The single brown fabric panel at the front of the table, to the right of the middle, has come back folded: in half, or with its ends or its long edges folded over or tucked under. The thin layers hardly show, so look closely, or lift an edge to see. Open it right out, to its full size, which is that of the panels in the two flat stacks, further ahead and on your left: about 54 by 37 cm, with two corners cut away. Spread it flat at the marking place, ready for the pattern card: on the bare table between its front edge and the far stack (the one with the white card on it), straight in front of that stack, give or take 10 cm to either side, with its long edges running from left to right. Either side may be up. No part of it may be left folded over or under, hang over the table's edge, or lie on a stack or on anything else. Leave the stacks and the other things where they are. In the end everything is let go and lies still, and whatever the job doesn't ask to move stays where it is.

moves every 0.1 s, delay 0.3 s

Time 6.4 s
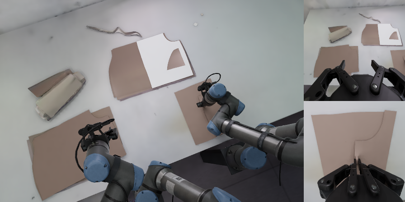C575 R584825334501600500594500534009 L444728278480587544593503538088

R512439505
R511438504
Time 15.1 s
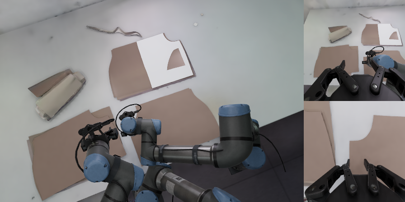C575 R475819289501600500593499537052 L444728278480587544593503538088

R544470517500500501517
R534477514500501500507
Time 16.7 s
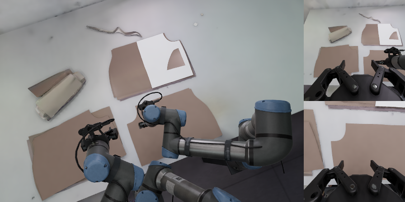C575 R500802299500600500593500536088 L444728278480587544593503538088

done
